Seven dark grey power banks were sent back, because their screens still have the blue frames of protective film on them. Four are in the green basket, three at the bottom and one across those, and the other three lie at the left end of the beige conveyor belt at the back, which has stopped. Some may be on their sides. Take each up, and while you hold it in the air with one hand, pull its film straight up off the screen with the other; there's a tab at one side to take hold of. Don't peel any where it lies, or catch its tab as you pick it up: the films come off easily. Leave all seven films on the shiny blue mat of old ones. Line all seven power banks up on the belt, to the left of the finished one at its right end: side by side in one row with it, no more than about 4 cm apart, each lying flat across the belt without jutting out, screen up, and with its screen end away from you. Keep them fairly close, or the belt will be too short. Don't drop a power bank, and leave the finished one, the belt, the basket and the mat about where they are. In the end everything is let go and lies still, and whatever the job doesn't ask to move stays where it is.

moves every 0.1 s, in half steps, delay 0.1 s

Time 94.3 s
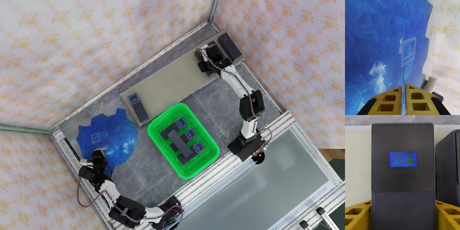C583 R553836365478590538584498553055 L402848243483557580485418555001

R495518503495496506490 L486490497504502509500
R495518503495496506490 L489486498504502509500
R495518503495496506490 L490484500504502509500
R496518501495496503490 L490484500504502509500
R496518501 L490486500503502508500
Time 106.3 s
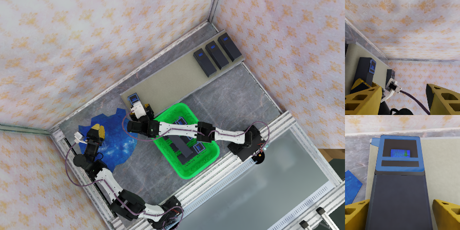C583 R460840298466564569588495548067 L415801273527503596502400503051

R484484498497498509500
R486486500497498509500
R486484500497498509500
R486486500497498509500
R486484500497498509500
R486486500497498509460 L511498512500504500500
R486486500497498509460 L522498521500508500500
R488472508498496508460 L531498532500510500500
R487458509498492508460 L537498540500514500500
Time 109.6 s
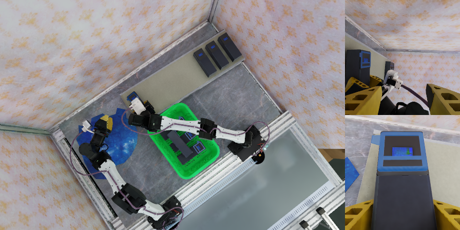C583 R462838301465573558577487563056 L426801284539503592502400503051

R492450503495490511490
R488430503496488515490
R486414505494484519490
R485398506496482522490
R482394505497482524490
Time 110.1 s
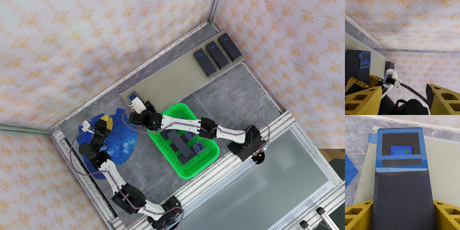C583 R463839302464576555575488565056 L426801284539503592502400503051

R479390502498486526490
R480390499501488526490
R479392497504492527490
R479392497505492525490
R478392500505494525490
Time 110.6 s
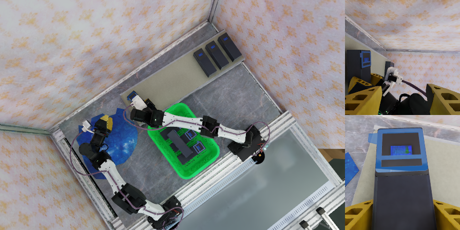C583 R463839303462578550572491569056 L426801284539503592502400503051

R479392502505496525490
R479392502505496525490
R479394502505496525490
R479396502505498525490
R481398501506498527490
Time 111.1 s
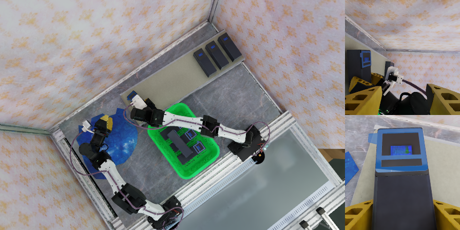C583 R463838303462579549571491570056 L426801284539503592502400503051

R481402501508502526490
R483406507510504525490
R486422512510508522490
R487448513510508518490
R488474515508508512490
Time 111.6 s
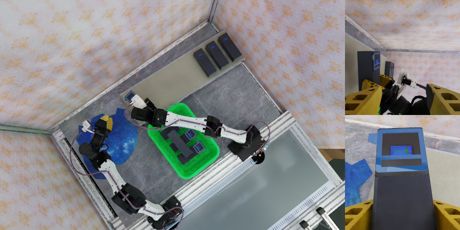C583 R462828302455576547569496573056 L426801284539503592502400503051

R489496512506506508490
R491506508502504503490
R492508506
R495510503
R495510503
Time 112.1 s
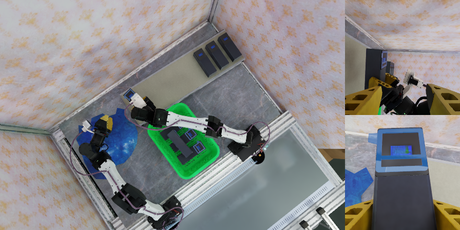C583 R461825303453572550570497571056 L426801284539503592502400503051

R497514502
R496514501
R497514502
R498514501
R500520500
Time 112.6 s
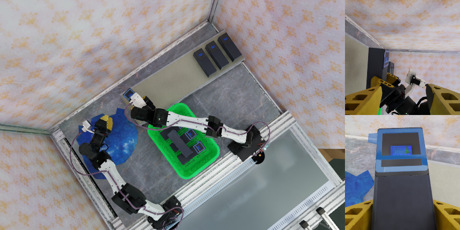C583 R460823303452571551571498571056 L426801284539503592502400503051

R502524499
R503524501
R507510496498496494490 L508500509500504500500
R512496492497492492490 L518502516500506500500
R519472485494484492490 L525500526500508500500
R525450480493476490490 L530500530500510500500
R532428476490470490490 L527502532500512500500
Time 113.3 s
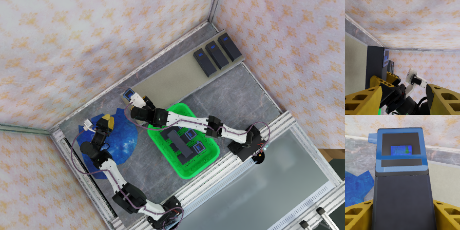C583 R461823302452573549569497572056 L430800286542503591503400502051

R536406471490468492490 L521508531499510498500
R532400476492472496490 L519516531496510498500
R531408481494476499490 L520518530495510496500
R531428489494482499490 L522516529495512496500
R530452491493486497490 L524516528496512498500
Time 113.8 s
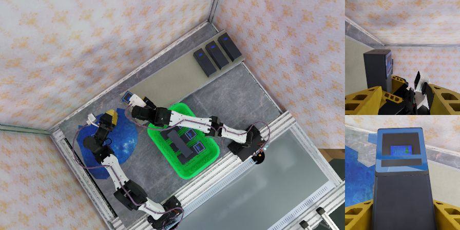C583 R462815299449575542561497580056 L434799291546502589504400501051

R530460491493488497490 L522516526495512496500
R525456490494490499490 L522518526495510496500
R522452490497490502490 L521518524496510498500
R519450489495490503490 L520518523496510498500
R518452490495492503490 L512516518496508498500
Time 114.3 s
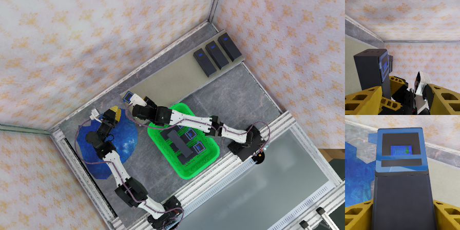C583 R464816299450578539558497581056 L438799295550502586504400500051

R516454492498494504490 L511516517496508498500
R511460495499496506490 L511516517496508498500
R503472498 L513518515496508498500
R498492501 L514518517496508498500
R494512502 L514518517493508497500
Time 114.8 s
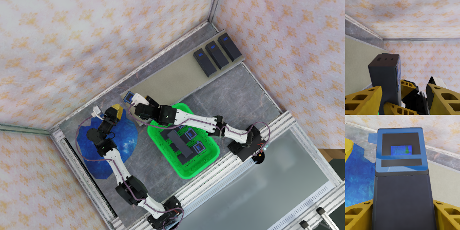C583 R466806298446576537556499583056 L441799298553502585504400500051

R491526501 L510518515496508498500
R491528501 L507518510496506498500
R493528500 L504520507496504498500
R493526500 L502518506496504498500
R493526500 L502518506496504498500
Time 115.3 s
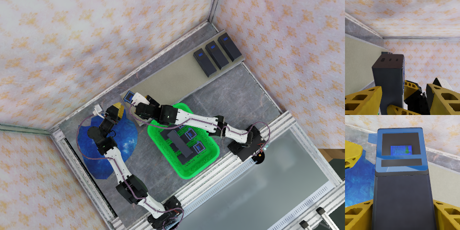C583 R466806298446576536556500583056 L442799299554502584503400500051

R493522500 L502518506496504498500
R493522500 L503516505
R493520500 L504510502
R494518502
R494514502
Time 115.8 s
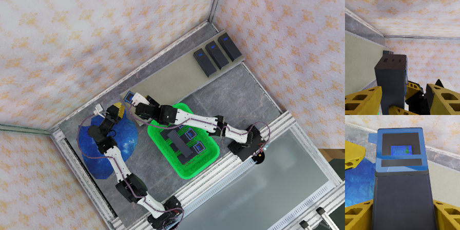C583 R466807298447577536556500583056 L442801299555503583502400503051

R494512502
R494512502
R494512502
R494510502
R496506501
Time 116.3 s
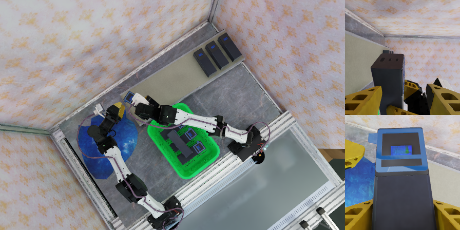C583 R466808298447577536556499583056 L442801299555503583502400502051

R496498501
R497492499
R497488499
R497488499
R498490501 L503506505
R498490501 L508512509
R497490499 L508514509
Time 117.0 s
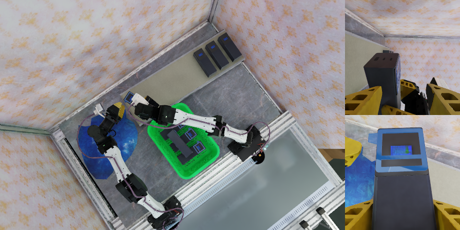C583 R466810298448578536556499583056 L442801299556503583502400502051

R498490501 L509516513
R500490500 L507514514
R500490500 L506512515
R500490500 L504508517
R500492500 L504504517
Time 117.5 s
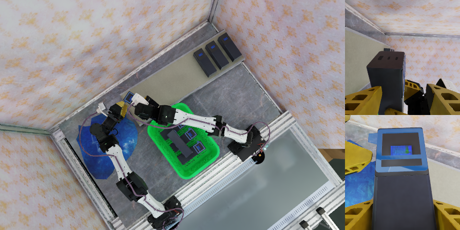C583 R466810298448577536556499583056 L445804301557504582501400504051

R500492500 L502498518504496502500
R500492500 L497496514504494502500
R500492500 L493494512505494504500
R500492500 L491496508504494502500
R500492500 L491496508504494502500
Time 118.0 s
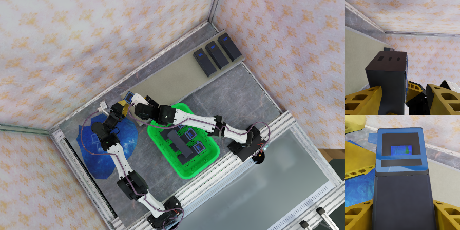C583 R466810298448577536556499583056 L447804302558504581501400504051

R500492500 L491496508504494502500
R500492500 L491496508504494502500
R500492500 L492496506504494502500
R500494500 L495496503
R500494500 L498496501
R500494500
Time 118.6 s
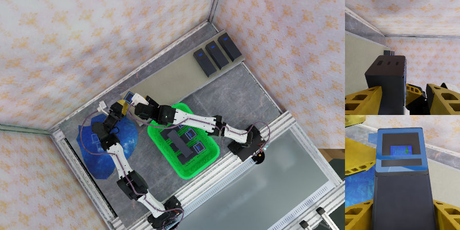C583 R466810298448577536556499583056 L445804303556503583503400502051

R500494500
R501494502
R500494500 L502504499
R500494500 L502504499
R500494500 L502504499
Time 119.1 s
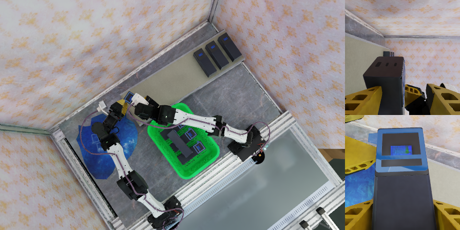C583 R466810298448577536556499583055 L445803303555503583503400501051

R501494502 L502504499
R500494500 L502504499
R500494500 L502504499
R500494500 L502504499
R499494503 L502504499
R500494500
R500496500
R500496500
R501496502
R500496500
R500496500 L500498500498500501460
R500496500 L500498500498500501460
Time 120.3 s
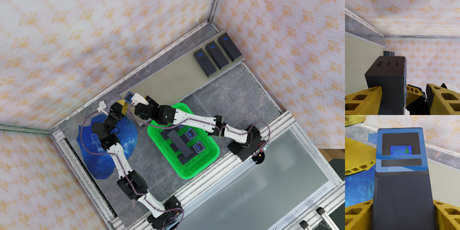C583 R466810298448577536556499583055 L445804303555503583503400502042

R500496500 L500500500498500501467
L500498500500500500487
R498496501
R498494501
R497494499
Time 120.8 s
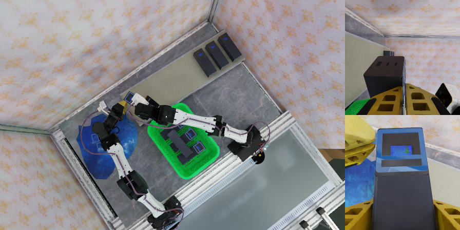C583 R466810298448578536556499583055 L446804303556503583503400502001

R497494499
R496494501 L499486498
R497494502 L499472498
R496494501 L499458498
R496494501 L499442498
R497494499 L499436498
R498496501 L498430497
L499436496505500504500
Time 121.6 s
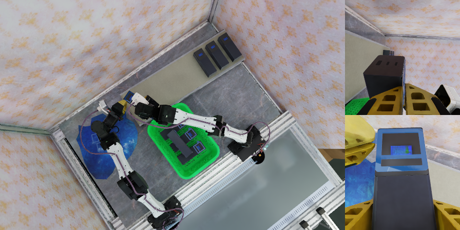C583 R466809299448577536556499583055 L446803304556505583501400505001

L499438496508500504500
L500440493509500506500
L500440493510500508500
L500440493512500507500
L501440494512500507500
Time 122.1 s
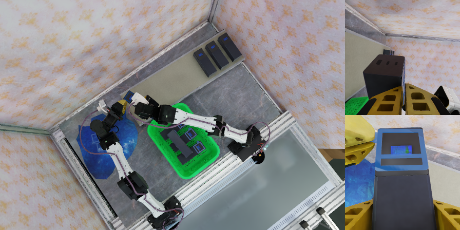C583 R466809299447577536556499583055 L445802304556506583500400507001

L501442494512500507500
R502504499 L501444494512500507500
R502506499 L501448494511500505500
R503512501 L504458495509500506500
R504520499498502494490 L504470495508502504500
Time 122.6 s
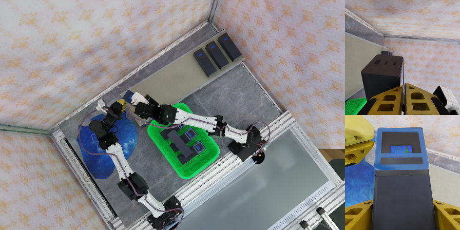C583 R465807299445575537556500583055 L445798304555505583501400506001

R504526499499502491490 L505478497505502504500
R504528499497502492490 L504482495505502504500
R506526501497502492490 L505484497505504504500
R504526499497502492490 L505486497505504504500
R502522499498502494490 L500512500
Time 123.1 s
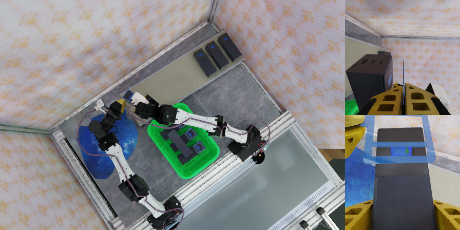C583 R466807299446576537556500583055 L446791303555503583504400501001

R496518501 L496550505491500494500
R492514503 L492568510486498490500
R492512503 L492566510486498490500
R492510503 L492564510487498492500
R492506503 L491556508488498493500
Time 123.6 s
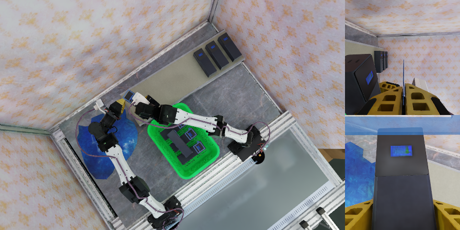C583 R467808299448577536557499582055 L447788303556501583506400498001

R494498502 L492548510491498494500
R497492502 L495532506492498496500
R498486501 L497514502
R498486501
R498486501
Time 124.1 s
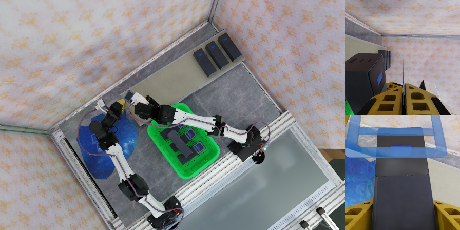C583 R466811299449578537557499582055 L446795304556503583503400502001

R500488500
R500492500 L500496500
R500492500 L500494500
R500492500 L500494500
R500494500 L500492500
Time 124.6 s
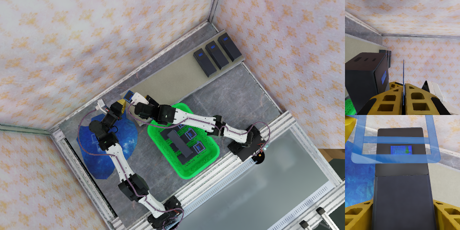C583 R466810299448577537557499582055 L446795304556504582502400503001

R500494500 L500492500
R500494500 L500492500
R515496512 L485492486
R530498523501504502490 L474492472
R551500536501506502490 L457492452
R571484548502510503490 L440490432
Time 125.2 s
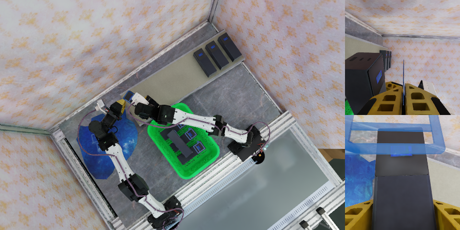C583 R467814300450578537557498582055 L444796303555504583502400504001

R573460557504512509490 L439482425
R572438563504512517490 L447478425501498504500
R568434560506510520490 L460480430497496507500
R570444554505508518490 L464482433494494509500
R551458533503504512490 L480476449498496508500
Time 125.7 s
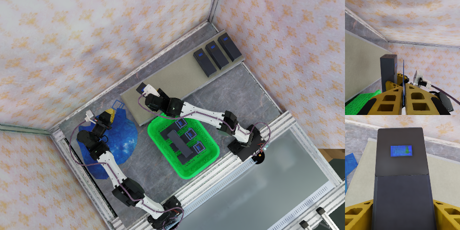C583 R481816311455579542565497576055 L430802292549508587500400509001

R553476532503502508490 L482486456493492507500
R556488532502502506490 L482498464490488507500
R572496538501504504490 L476506465486482507500
R557490524 L480498470490484507500
R557482534501502504490 L475498471488482508500
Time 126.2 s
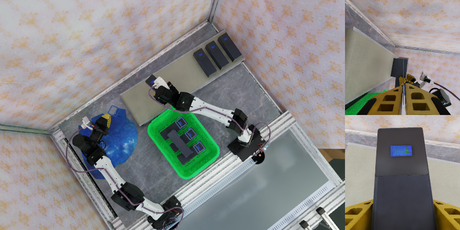C583 R492815320457578546571498570055 L424806286542516589502401517001

R557476538503502508490 L474500472487480509500
R566478540503502508490 L470502470485476510500
R554482526502500506490 L476494472488482508500
R556486529502502506490 L474494472488480508500
R557490531502500506490 L471498471488478508500
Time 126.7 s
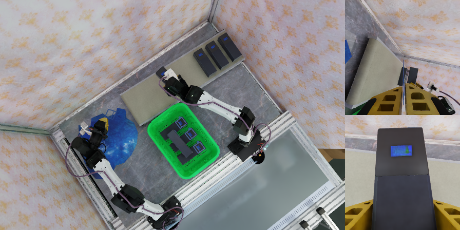C583 R504815330461577550576497564055 L419813283531527591502404528001

R565494535500502507490 L467502469487476509500
R551494521499498506490 L473492475491482508500
R554492529502500506490 L472492476490480510500
R553490532503500508490 L470496474490478510500
R561492536503500508490 L467502469487476509500
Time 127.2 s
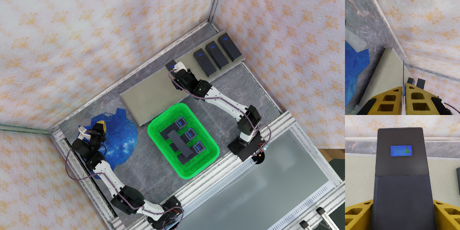C583 R517816340465577553581497558055 L413820279517539591500408539001

R545492523500498507490 L473492475491480508500
R548494528502498506490 L468498474490480510500
R549498530503498508490 L464506471488478511500
R557504531501498509490 L458514470486474512500
R541502518500496507490 L466506475491480508500
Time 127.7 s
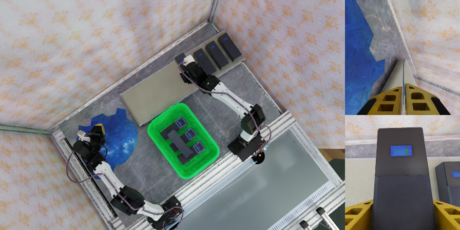C583 R527817348468577555585497553055 L408827276506548588498412548001

R528524513500494507490 L464518476493482507500
R512544504501492509490 L463530477494482509500
R506562498501490509490 L460548476493482507500
R499552491500488507490 L464538483496486508500
R490544490501488509490 L464536490500490507500
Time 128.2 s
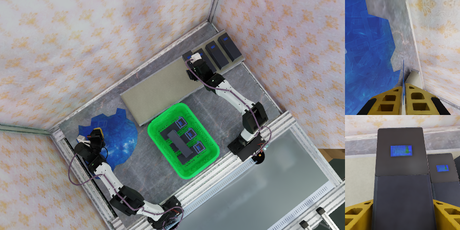C583 R536825353471577556587497549055 L404835271496556583494417556001

R486534497502490511490 L468544495502494506500
R484532501503490512490 L472556495
R484536498502490511490 L477556494
R488542496500490507490 L479546495
R490546492496490505490 L481532496505498504500
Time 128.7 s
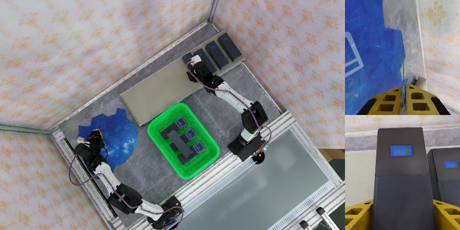C583 R535829353469575558587498549055 L401842270492557582494418557001

R492542491495490503490 L483522500505498504500
R492544491495490503490 L484522498505500504500
R492548491495490503490 L486524500
R492554491495490503490 L484528498
R493558490494490502490 L486532497
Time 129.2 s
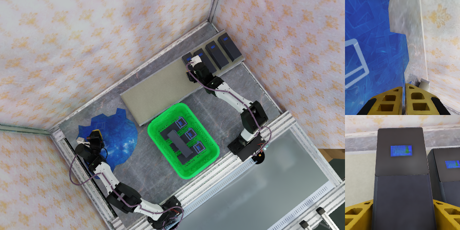C583 R535830353468574559587498549055 L399844270492557582494418556001

R492554488494490502490 L488526496
R492548491494490502490 L489518498
R492546491494490502490 L492514498
R492546491493490500490 L492512498
R492546491493490500490 L492512498
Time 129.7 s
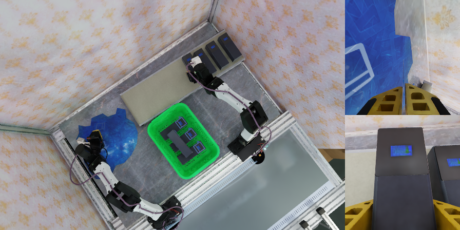C583 R535831353468574560587498549055 L399846269491557582495418557001

R492546491493490500490 L492512498
R493544490493490500490 L494512499
R494532492493492500490 L497508499
R493514497
R491492504 L503496505
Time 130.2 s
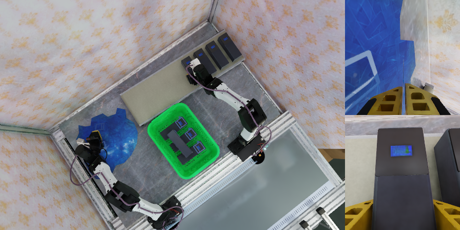C583 R536839351467577554585499553055 L397849269490556582495417556001

R492484506506500505490 L504494502
R492484506506500505490 L504496502
R493484507505500504490
R492484506505500504490
R495486506505500504490
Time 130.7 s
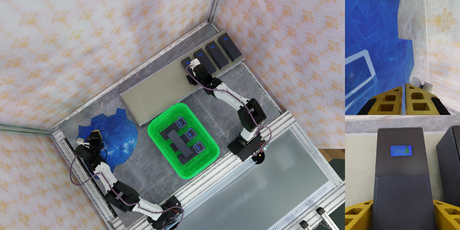C583 R535839351466577554585500553055 L397848269491555583495417555001

R495494506505500504490
R495502506505500504490
R495502506505500504514 L500500500500498500518
R495502506503500505509 L500498500500498500518
R495500506502500503507 L500500500500498500513
R517540479485500488500
R536590456469500475500 L498496501
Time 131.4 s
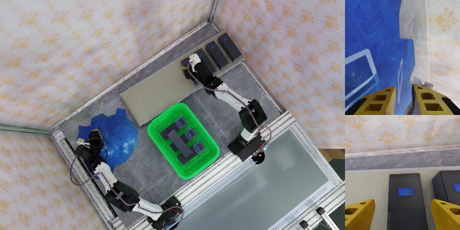C583 R529826358456561566584503554064 L398849269491555583495417555017

R543620446461500468500 L498496501
R545622445460500467500 L498496501
R547600444460500467500 L500486493
R547572444463500470500 L502478482
R543518446466500472500 L504454466
